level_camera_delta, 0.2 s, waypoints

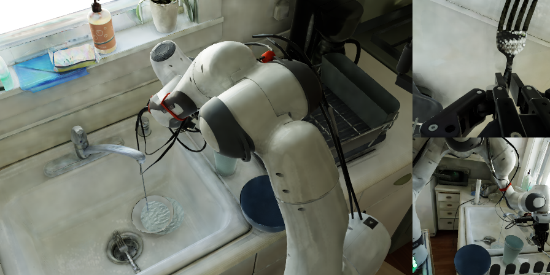R -35 992 986, 22 94 28, -79 1 61, 13. Camera 1071, 0 74 67, 100 0 0

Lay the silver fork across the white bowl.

R496484452500500501487
